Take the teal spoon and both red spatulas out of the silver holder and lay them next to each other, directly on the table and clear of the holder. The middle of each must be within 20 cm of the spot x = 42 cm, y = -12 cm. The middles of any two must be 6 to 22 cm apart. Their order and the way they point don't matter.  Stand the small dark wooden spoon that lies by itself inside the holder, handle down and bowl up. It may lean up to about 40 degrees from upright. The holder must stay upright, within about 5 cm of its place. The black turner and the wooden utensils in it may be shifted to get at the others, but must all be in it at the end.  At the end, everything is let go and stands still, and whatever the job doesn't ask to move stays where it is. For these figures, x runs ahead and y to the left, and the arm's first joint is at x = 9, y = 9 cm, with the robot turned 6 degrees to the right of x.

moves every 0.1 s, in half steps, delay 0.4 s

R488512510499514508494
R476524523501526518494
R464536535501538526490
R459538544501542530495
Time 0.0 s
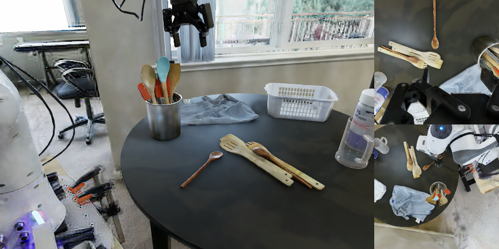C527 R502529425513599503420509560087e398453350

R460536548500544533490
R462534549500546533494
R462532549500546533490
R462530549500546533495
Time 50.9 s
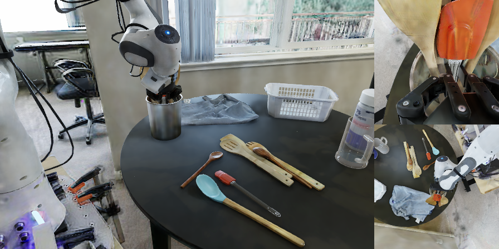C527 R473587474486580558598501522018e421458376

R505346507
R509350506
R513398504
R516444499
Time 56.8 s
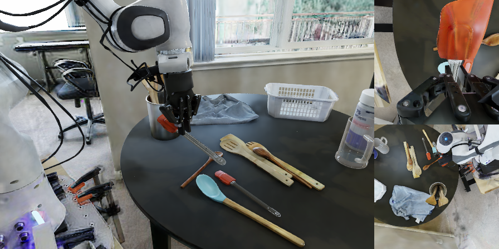C527 R497581395509599491571500570018e398453362

R523554447493482495490
R525558437493482493490
R518550454495486495490
R516554454497488494490
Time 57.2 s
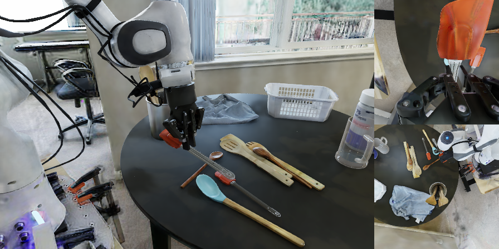C527 R500587386513598486568502574018e402453362

R518556452495486495490
R522560443495486493490
R515552461497488496490
R516556463499488496490
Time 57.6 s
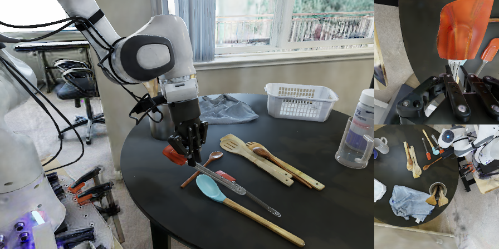C527 R503593375517597481563504578018e409453362

R520558462497488496490
R525560457497488494490
R523554470500490498490
R519560491504490499490
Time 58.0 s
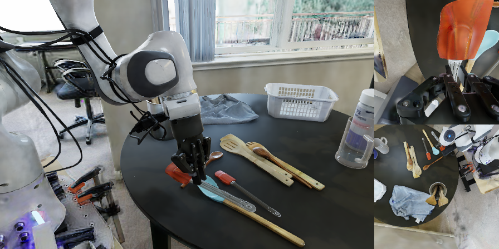C527 R506599365521595476559507580018e417454360

R516562507504492499490
R511560516506492501490
R507558519506494501490
R506550521507494503490
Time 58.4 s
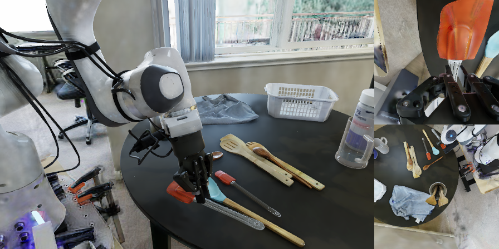C527 R508605356525592472556510582018e425456356

R504544522506494501490
R504538522506494501490
R502536522504492501490
R500534522505492503490
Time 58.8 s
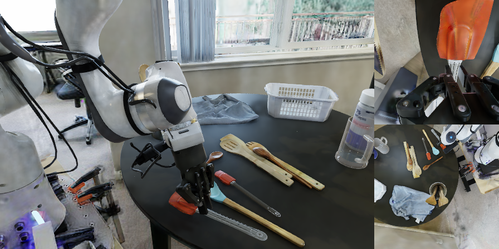C527 R509612354527592471555510583018e433459354

R500534522505494503490
R500528522505494503490
R498522523505494503490
R498518523505494503490
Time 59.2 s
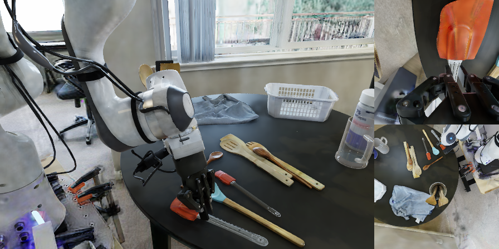C527 R510615354528591471555510583018e437461352

R498514523505494503490
R496512521505494503490
R496512521505494503490
R495512519505496503490
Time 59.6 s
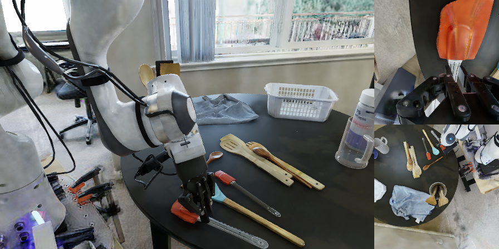C527 R510618354528592471554510583018e440462352

R497508515
R499506508
hold
hold
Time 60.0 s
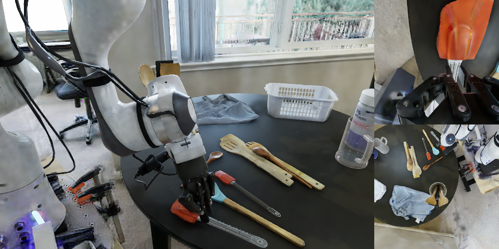C527 R510618355528592472553509584018e441462352

hold
hold
hold
R498500500500500500518
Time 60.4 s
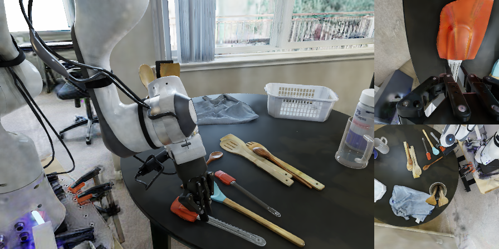C527 R510619357527592474553509585018e442463352

R498500500500500500518
R498500500500500500518
R498500500500500500512
hold
hold
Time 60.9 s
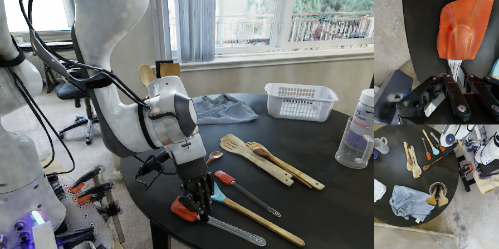C527 R510619357527593474553508585021e442463352

hold
hold
hold
hold
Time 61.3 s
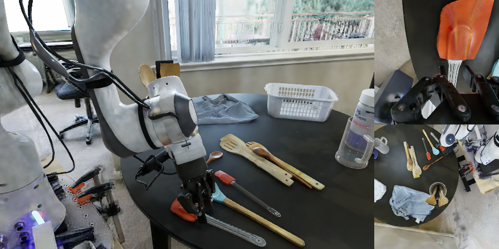C527 R510619357527593474553508585036e441463352

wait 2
R495462509499488506500
R494456509499486506500
R489416516498476511500
R490414536497466515500
R493418554495458519500e406462533
R496432568496452523490
R496450572494450523490
R496464570492450526492
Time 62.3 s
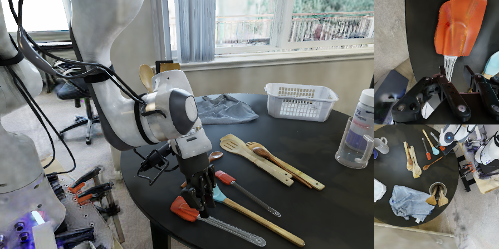C527 R511615359525594477545510589036e438461353

R498472569493452528500
R506476568493452528500
R510478569493452528500
R509486572495452529500
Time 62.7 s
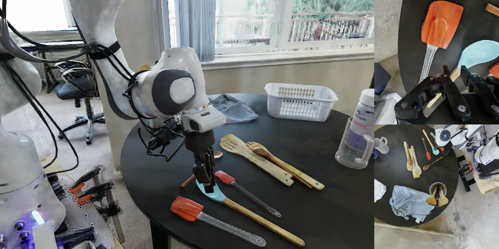C527 R513607371520596483521513597026e431458357

R507494576495452531500
R508502578498452533500
R506508578498452533500
R506514578498452533500
